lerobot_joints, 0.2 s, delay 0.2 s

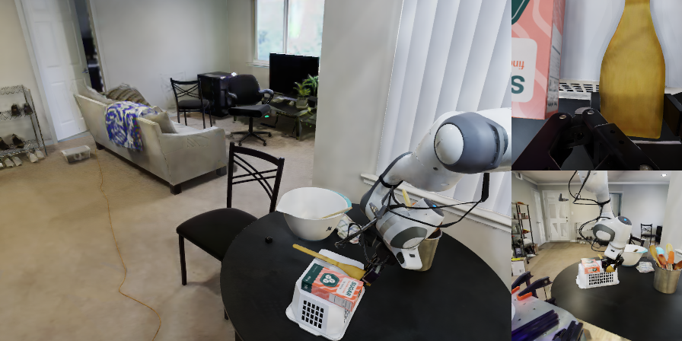R joints -5 53 0 -105 77 160 59, 623 -52 118, 31 31 -90, 69 -73 -1, 60. Camera -114 534 904, 87 -25 -41, -28 -96 -1
{"j1.pos": -5.4, "j2.pos": 52.7, "j3.pos": -0.2, "j4.pos": -105.1, "j5.pos": 76.9, "j6.pos": 159.8, "j7.pos": 59.4, "grip.pos": 69}

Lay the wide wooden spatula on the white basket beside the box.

{"j1.pos": -5.4, "j2.pos": 53.1, "j3.pos": 0.2, "j4.pos": -105.0, "j5.pos": 77.5, "j6.pos": 161.4, "j7.pos": 59.0, "grip.pos": 85}
